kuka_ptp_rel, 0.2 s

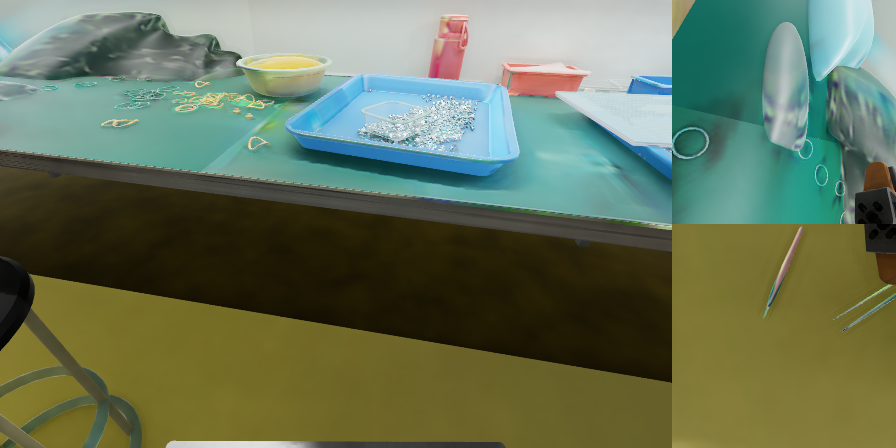R joints 105 -97 73 1 -22 -87 -28, 196 -777 6, -4 13 -99, 85 53 3, 22, tips -97 -80 142, -85 -98 139, -62 -116 140, -38 -90 41, -19 -109 34. L joints -152 18 -69 94 -35 -26 134, 792 655 989, 58 5 -81, 63 60 49, 48, tips -95 74 149, -102 123 152, -77 141 150, -38 91 41, -19 109 34. Torso joints 13. Base. Camera 93 2 983, 81 0 -59, 0 -100 0

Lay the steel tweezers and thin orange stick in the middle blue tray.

R: PTP_REL {A1 -0.06, A2 0.05, A3 -0.45, A4 0.33, A5 -0.35, A6 -0.07, A7 -0.19}
R: GRIP(20.8)
L: GRIP(47.6)
